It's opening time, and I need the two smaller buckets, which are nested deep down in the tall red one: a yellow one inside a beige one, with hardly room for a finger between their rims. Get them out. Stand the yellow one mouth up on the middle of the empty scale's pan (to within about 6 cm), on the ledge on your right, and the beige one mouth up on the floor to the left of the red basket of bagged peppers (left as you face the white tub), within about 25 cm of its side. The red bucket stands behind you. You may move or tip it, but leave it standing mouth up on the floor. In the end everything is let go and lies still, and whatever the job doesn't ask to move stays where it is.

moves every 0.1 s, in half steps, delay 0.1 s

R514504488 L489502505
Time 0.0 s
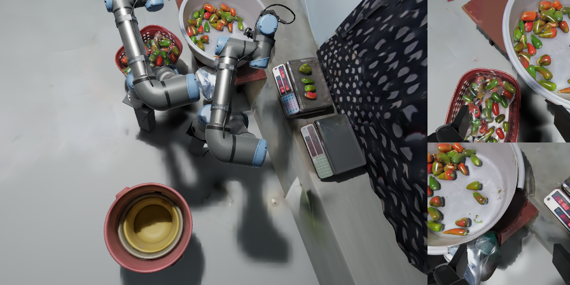C572 R598772458518588544592500461087 L480775511520588542591499458087

R526506477498502501500 L479502512
R556514454 L456506524498502501500
R572518440497504502500 L442506533497504502500
R600524416495506503500 L417510546495506503500
R612528405493508505500 L403510553495506503500
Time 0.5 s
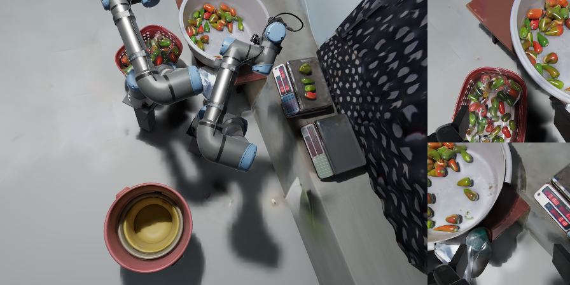C572 R608774449518589542591500460087 L472776516520589540590499457087

R622528395493508505500 L389512561496506505500
R622526395495508503500 L384512561496506505500
R617526391495508503500 L384514561496506505500
R612530388496508505500 L380514559495506503500
R599530377496508505500 L378514549495508503500
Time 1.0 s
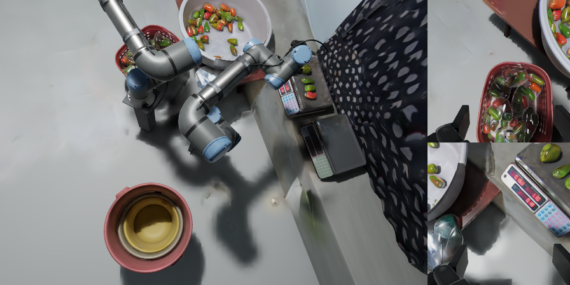C572 R635781425518591537589501454087 L447779529519591536588501452087

R590530371493508505500 L373514542495508503500
R572530359493508505500 L370514527496508505500
R562530354493508505500 L368516517495506506500
R540530345496508505500 L367516498495508506500
R529530343493506505500 L368516485493508505500
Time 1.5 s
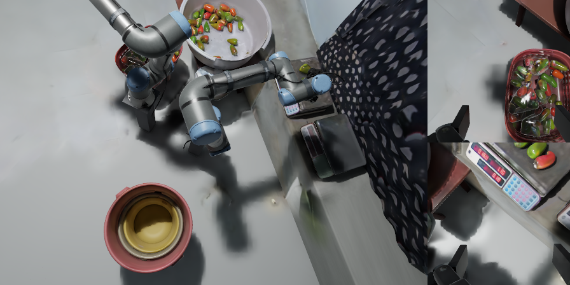C572 R652788394516593532585503448087 L418783536518593531585502447087

R508530341493506505500 L371514468495508503460
R499528342493506505500 L374514459495506503460
R484528341495508503500 L379514446496506505460
R478526342495508503500 L382514439495506506464
R462528344495508503500 L386514428495506506480
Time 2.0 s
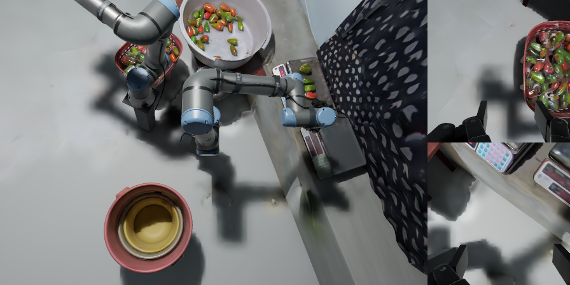C572 R653794358515595527582503443087 L390786528516595527582502442049

R454528347495508503500 L390514423495506503487
R442528350495506503500 L396514414495506503500
R434528353495506503500 L399514412495508503500
R421528360495506506500 L406514407493508505500
R414528363495508506500 L408514403495508503500
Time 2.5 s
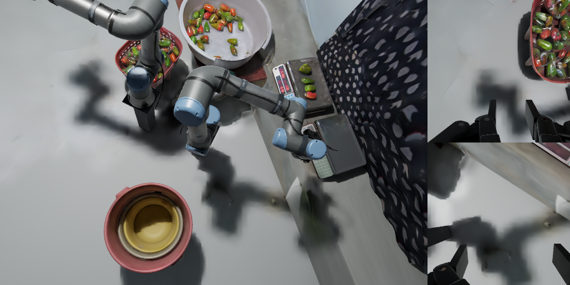C572 R641801324513597522579503439087 L366790509514597522578502438033

R405526374493508505500 L415514399496506505500
R398528379495508503500 L418514394496506505500
R385528388495508503500 L425514389495506506500
R381530393496508505500 L430516386495506503500
R371530402493506505460 L435514382495506503500
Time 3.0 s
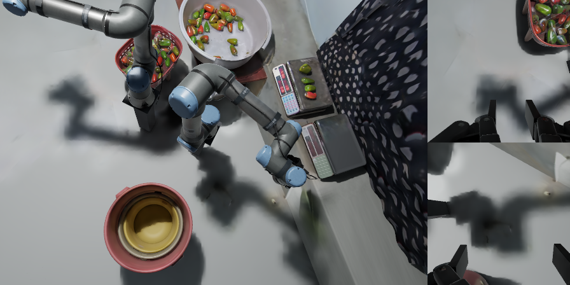C572 R618807296511598517575503434087 L347793486512598518575503434033

R369532406495506503460 L440514379495506503500
R364534414495506503460 L448512377493508505500
R364534417496508505460 L452512375495508506500
R360540425495506506476 L461514374496506505500
R359542428495506503483 L466518370495506503500
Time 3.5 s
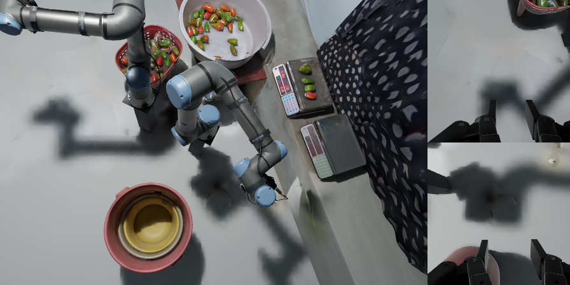C572 R588814276508599513571503430040 L335796458509599513571502430033

R357546434495506503500 L474518369495506503500
R356546437495508503500 L479516368493508505500
R353550444496506505500 L489516366495506503500
R352552449495506503500 L496514366495506503500
R351554455496506505500 L506514366495506503500
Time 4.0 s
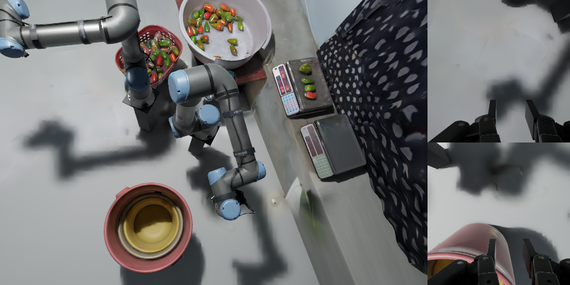C572 R555824261506599508567502426031 L330800428507599509568502426033

R352556459495508503500 L510514368495508506500
R352558462496506505500 L519512367495508506500
R351560465495506503500 L523514369495506506500
R351562468496506505500 L530512369495506503500
R351560468495506503500 L532514371495506503500
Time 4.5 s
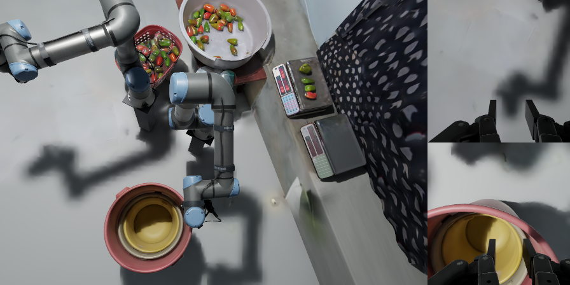C572 R522837252503600505563501423031 L333803398504600505564501423033

R352558467495506503500 L532512375495506503500
R352558469497506502500 L530514379495506503500
R368552472497506502500 L525510397495506503500
R382548475497504502500 L521510412497506502500
R416534481 L515508441
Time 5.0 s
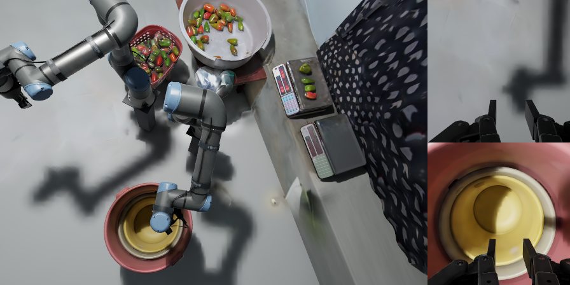C572 R490850245501600501560500420031 L340806372501600501560500420033

R436526486498502501500 L511506456498502501500
R468512493 L506502477
R485506496 L502502489
hold
hold
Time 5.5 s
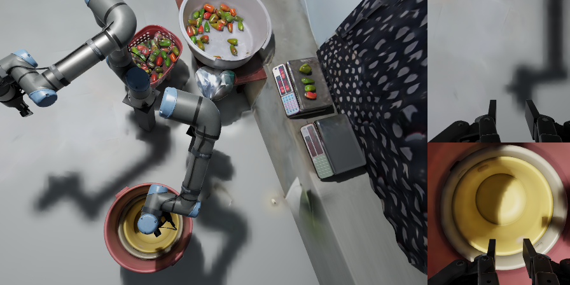C572 R479854243501600500559500419031 L342807364500600500559500419033

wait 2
R500516497498502497500
R501534492497502492500
R504572485496504483500
R506596481494504477500
R508628473491506470500
R508644470489506464500
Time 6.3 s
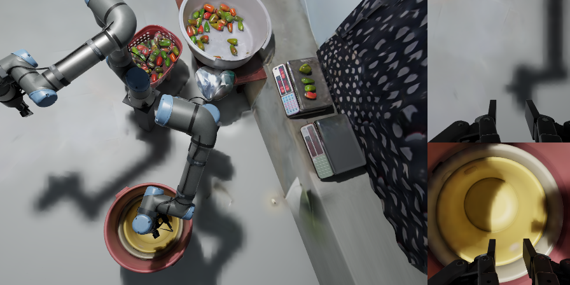C572 R480867240511599496556491418031 L342807364500600500559500419033

R509658467490508461500
R508654465490508461500
R511648463490508465500
R514640461490506468500
R522624458491506472500
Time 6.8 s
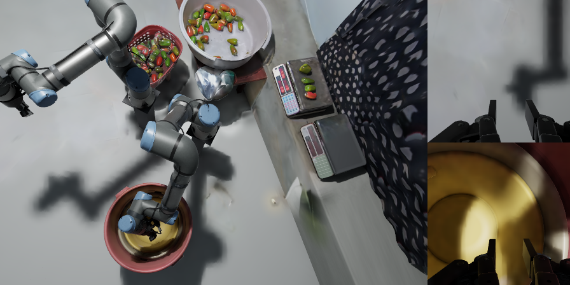C572 R482901232538591487545469417031 L342807364500600500559500419033

R526614457490506475500
R531600457491506480500
R532596455491506484500
R534572454492506486500
R536554453492506489500
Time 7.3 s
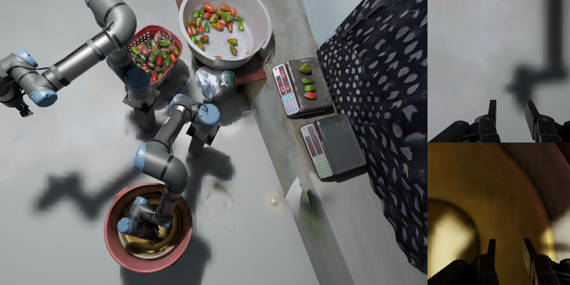C572 R488926222552582478535456418031 L342807364500600500559500419033

R533524457493504490500
R532510458494504495500
R528500463495502496500
R526500467495502496500
R509498491499500498500
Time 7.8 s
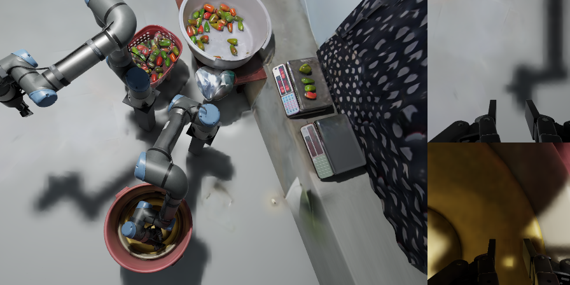C572 R494930213556578472530450419031 L342807364500600500559500419033

R495494513502498503500
R470486548509496509500
R455476565512494514500
R437470591522492521500
R428470604528488529500
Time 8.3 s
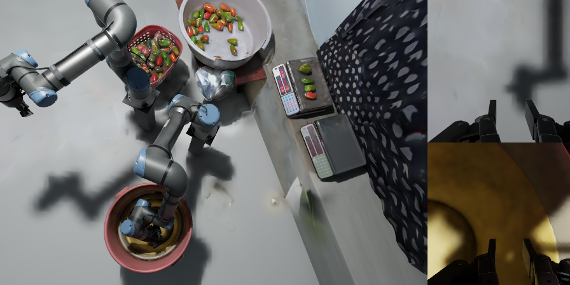C572 R489928220552582478535456417030 L342807364500600500559500419033

R423474613539486539500
R426478610544486545500
R428480606550486550500
R430482603548486552500
R434484595546488548500
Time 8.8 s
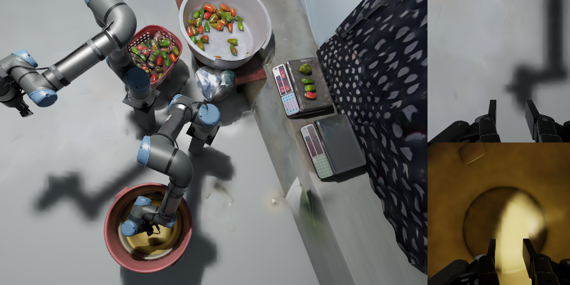C572 R472923244523597511551498414030 L342807364501600500559500419033

R440486588544490545500
R453498572532494531500
R462510561521496520500
R474518543510498508500
R478520535506498505500
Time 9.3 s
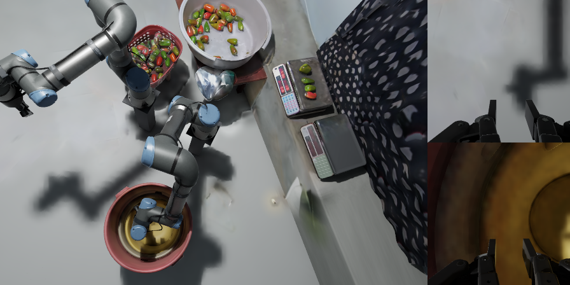C572 R460922261496593537552534422030 L342807364501600500559500419033

R491512519
R497506510
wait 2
R502506503500502497500
R502514506
R500520507
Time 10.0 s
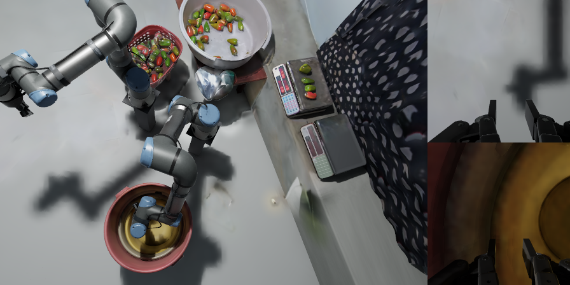C572 R458925265494592539552536423030 L342807364501600500559500419033

R498522504
R498524504
R498526504
R497524502
R497520502
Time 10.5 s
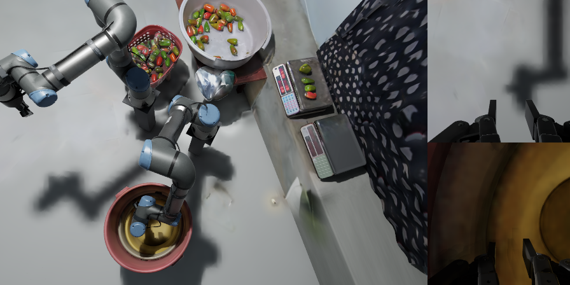C572 R458930266495592539552536422030 L342807364501600500559500419033

R497512500500500500470
R497504500500500500470
R499500498500500500470
R500494503500500500481
R498496501500500500481
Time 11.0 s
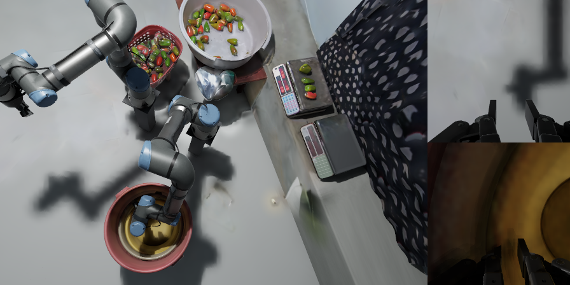C572 R458932266495592539552536422019 L342807364501600500559500419033

R500496503500500500481
hold
hold
R500490500497500500490
R500484500496500498490
R499474498487500492490
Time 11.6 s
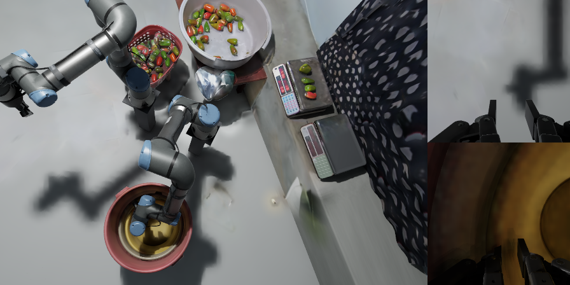C572 R458931267495592538552535422019 L342807364501600500559500419033

R500468497481500487482
R500456497472500481483
R502448496469500480486
R500432497470500482488
R500422497474500484491
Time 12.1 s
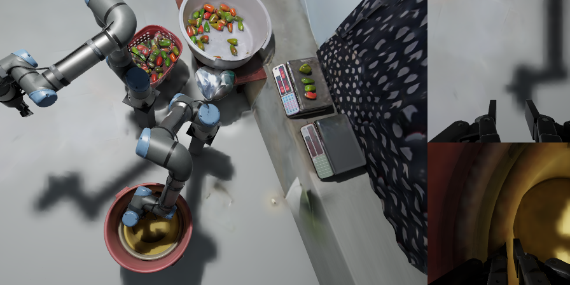C572 R458922266507597522555514418008 L342807364501600500559500419033

R498404497482500488493
R499396496486500490493
R500366497493500497493
R502346499
R500328497
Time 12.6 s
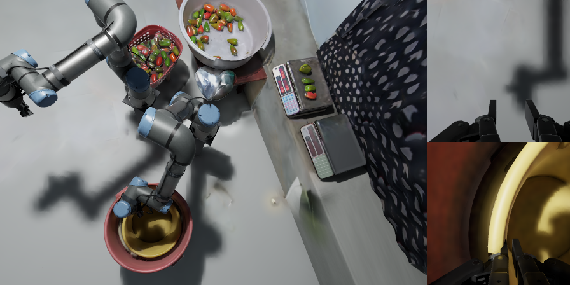C572 R458899266514598510556501417007 L342807364501600500559500419033

R501330494
R500328493
R501330494
R501328494501500502493
R501328494
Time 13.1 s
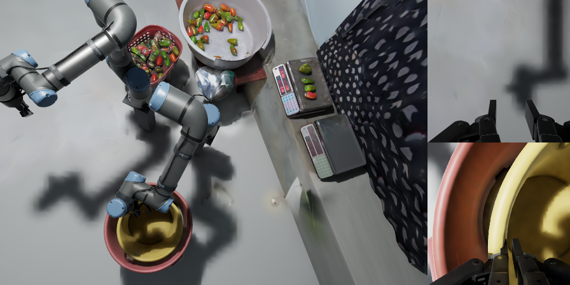C572 R458861266514598511556501417007 L342807364501600500559500419033

R501328494504500502493
R501330494
R503328493503500505493
R503328493503500505493
R503328493503500505493
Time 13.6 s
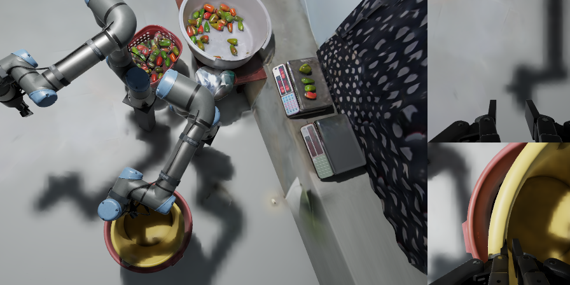C572 R458823266512598514556505417007 L342807364501600500559500419033

R501330494504500502493
R502348496502500503493
R502364496502500503493
R503406498502500503493
R502428496
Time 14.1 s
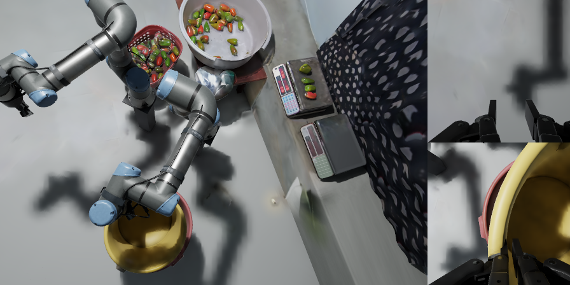C572 R458788265510598517555509417007 L342807364501600500559500419033

R502468496
R502484496
hold
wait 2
R518496497500496500493
R534494496
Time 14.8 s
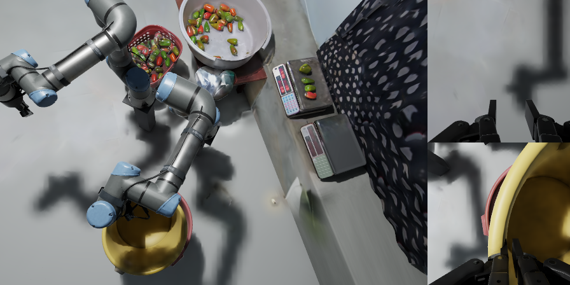C572 R459782265509598518555510417007 L342807364501600500559500419033

R570490492500490500493
R595488490500488500493
R632482486500480500493
R646480486500478500493
R661480485500476500493
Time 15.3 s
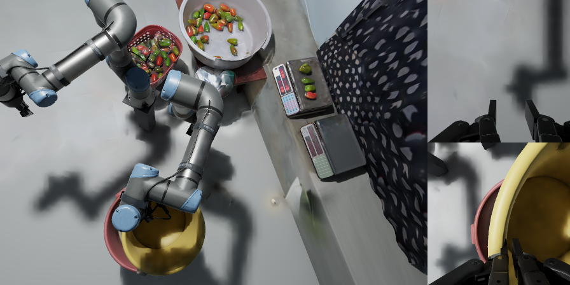C572 R478780263507598519563510423007 L342807364501600500559500419033

R659480487500478500493
R662482491500478500493 L509502489
R662484494500478500493 L520504479
R664486500500476500493 L538510456
R662488504500476500493 L549512444
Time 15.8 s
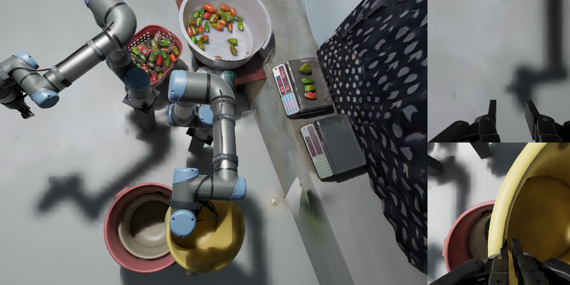C572 R515775260504598520576510436007 L344808362501600500559500419033

R662490511500476500493 L567520421
R662494516500476500493 L578522409
R661494521500476500493 L589524397
R659496525500476500493 L590524395
R659498533500476500493 L595526395500502500500
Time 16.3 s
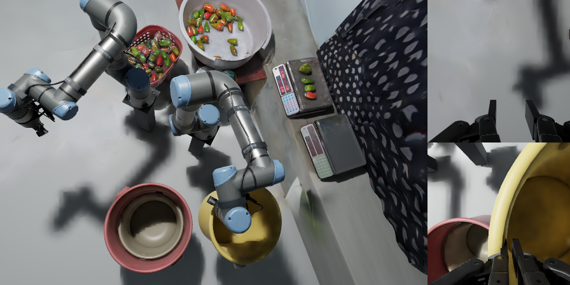C572 R552773263500598520587510452007 L360812343501600500559500419033

R659500535500474500493 L595528395
R656500542500474500493 L596530396
R656500545500476500493 L597530398
R654500553502478499493 L599532401
R654500556500478497493 L601532403
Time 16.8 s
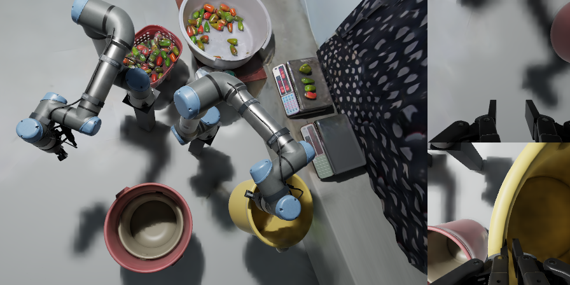C572 R587773272496598520595510470007 L381819320500600500558500418033

R652500560499476498493 L603534406
R651500563499476498493 L604534408500502500500
R649500569500476500493 L607534408
R647500571500478500493 L605532409
R645500574500478500493 L606534411
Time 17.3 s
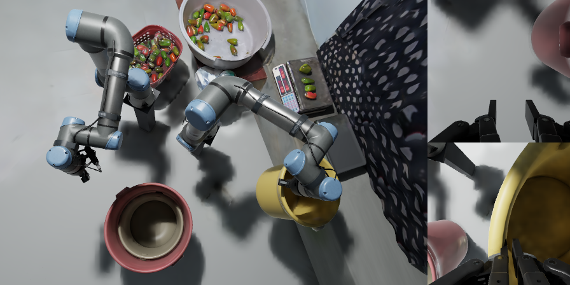C572 R621773287493598519599510488007 L405827299500600501557500418033

R644502577500480500493 L607534413
R642504581500480497493 L610536413
R642506581500480497493 L611536415
R642510584499480496493 L611536415
R640512585499482496493 L611536418
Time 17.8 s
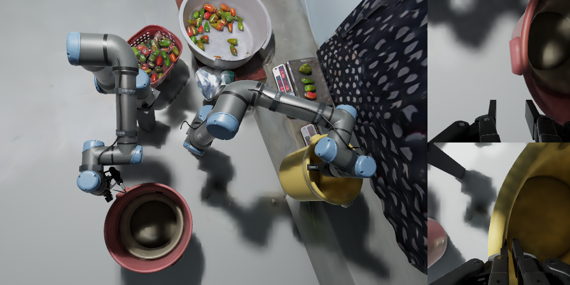C572 R654774304491598517600509504007 L429835280500600501557500418033

R638516589501482494493 L612538417500502500500
R637518587501482494493 L614540418
R635522591501484494493 L614538418
R635524591501486492493 L614538418
R631526594501486492493 L610536420
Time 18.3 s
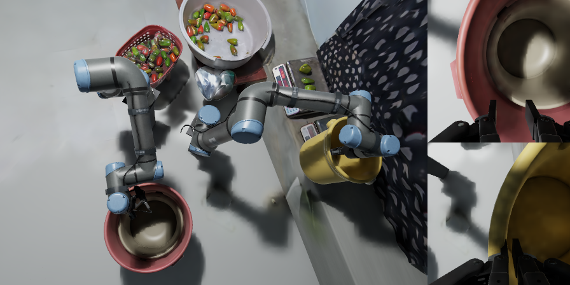C572 R685778325492598516598505518007 L454844261500600501556501417033

R633526593501484492493 L609538422
R617524584503486493493 L594532432
R603522574503488493493 L584528442
R571516553501492494493 L559520459
R554510538499494496493 L547514470
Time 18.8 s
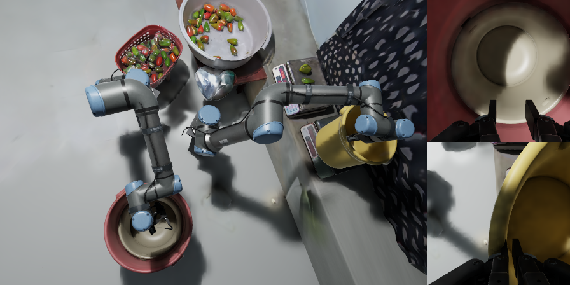C572 R711784343496598517596499528007 L475851246500600501556500417033

R526506516 L522508487
R513502508 L513502494
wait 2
R507508503
R513516505
R519528509500500497493
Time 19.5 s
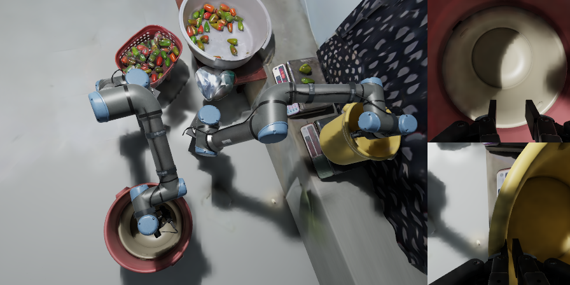C572 R716785347497598517595498530007 L479852243500600501556500417033

R520534511
R513532508
R508524504502500499493
R501524502
R501518502
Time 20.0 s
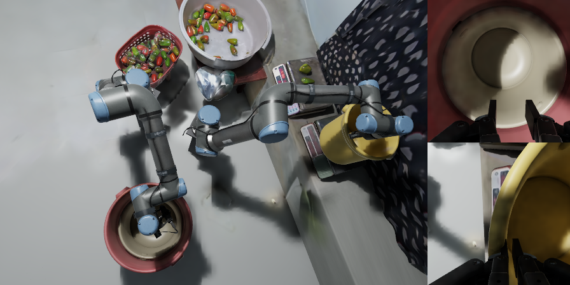C572 R719792349498598518595496530007 L479852243500600501556500417033

R499506498
hold
hold
hold
R499498498500500497532
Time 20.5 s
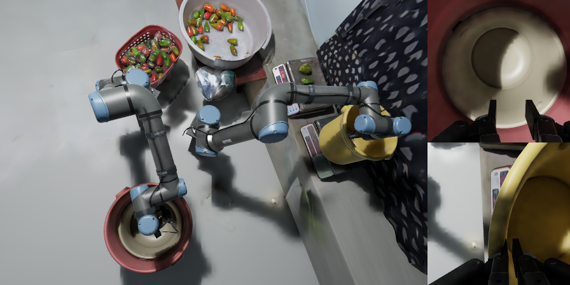C572 R719794349498598518595496530007 L479852243500600501556500417033

R500500500500500497532
R500498500500500500532
R500500500500502503522
R500490497500502500508
R499478496
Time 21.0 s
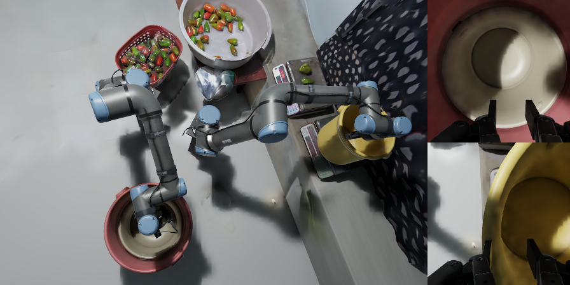C572 R719793348499598518596496529039 L479852243500600501556500417033

R500446490
R497422485
R460424474
R423436466
R400458465
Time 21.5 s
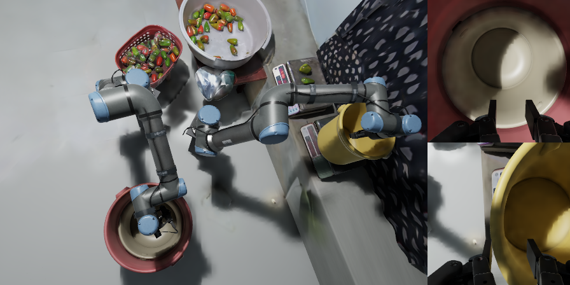C572 R715780345500598518596495529039 L479852243500600501556500417033

R405468469
R429484479
R450488484
R478496493
R490500497
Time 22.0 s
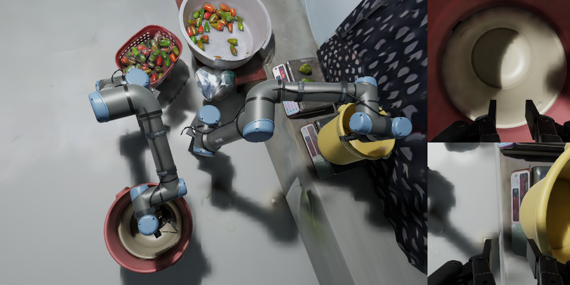C572 R699774340500598518596495529039 L479852243500600501556500417033

hold
hold
L493514507504502502500
L488526514507502503500
L473554528512502504500
L461572539517502503500
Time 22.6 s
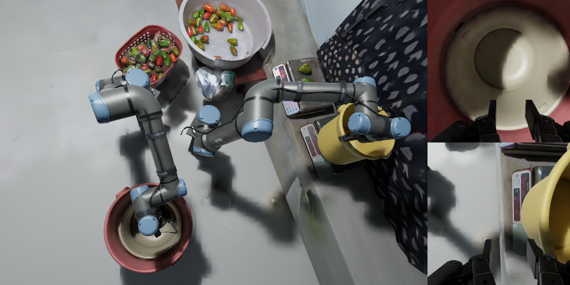C572 R698774339500598518596495529039 L478855244499600503556503417033

L449598553525502504500
L442610560528502505500
L437622566531502505500
L437622566531504505500
L438622565531504505500
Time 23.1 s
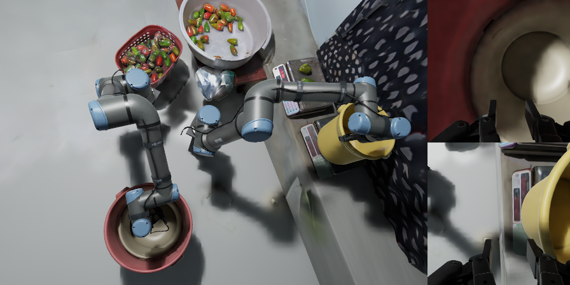C572 R698774339500598518596495529039 L467878256496597523554521418033

L438620565529504507500
L448612558523502506500
L455604551521502505500
L467592540512500504500
L472584534510500503500
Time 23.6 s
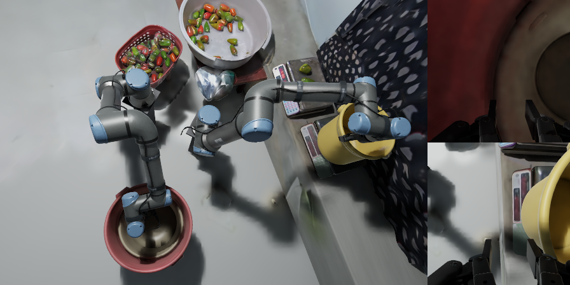C572 R698774339500598518596495529039 L456903269493591541551539423033

L482560523
L485544518505500504500
L491520509
L495510506
hold
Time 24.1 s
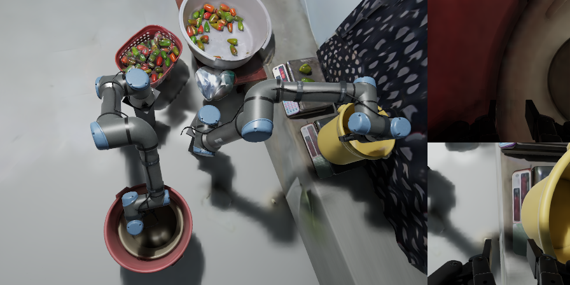C572 R698774339500598518596495529039 L452914274491589545550543425033

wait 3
L498508501
L498516501499500498500
L498526501498500497500
L498530501497500495500
L498532501495500496500
L498532501495500496500
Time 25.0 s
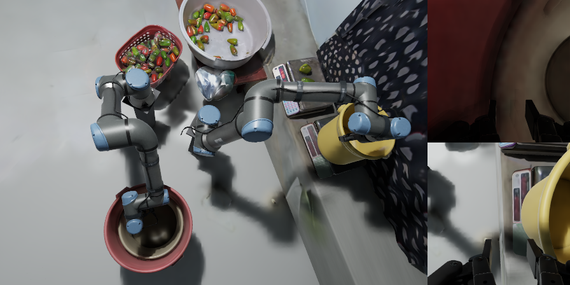C572 R698774339500598518596495529039 L452919274492590543551541424033

L498530501
L498528501498500497500
L498516501498500497466
L500506500499500498466
L500500500500500500468
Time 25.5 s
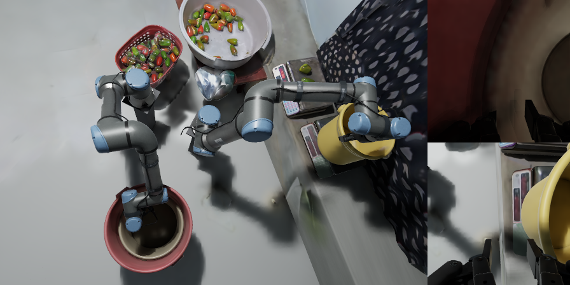C572 R698774339500598518596495529039 L452924274493591541551538423027

L500500500500500500477
L498504504501500502478
L498506501500500500478
L498504501
L498504501
L498506501
